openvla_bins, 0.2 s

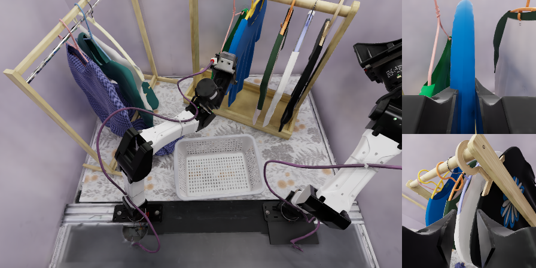R 414 -217 564, -1 -89 45, 77 28 57, 29. L 114 -264 773, 38 -92 10, 91 36 -22, 14. Camera 943, -2 -52 -86

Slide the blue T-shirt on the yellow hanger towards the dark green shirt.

128 128 128 128 128 128 82 134 131 123 122 122 126 0
